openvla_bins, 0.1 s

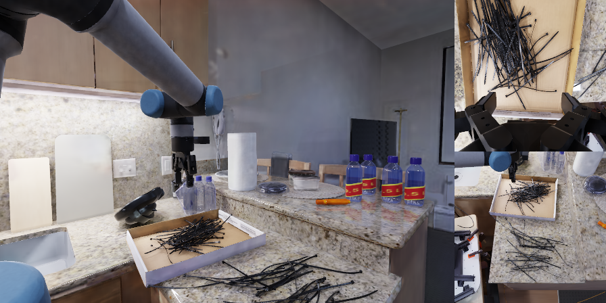R -146 106 754, 2 100 6, 58 4 -81, 85. Camera 384, -2 -100 -7

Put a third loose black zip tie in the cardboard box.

done
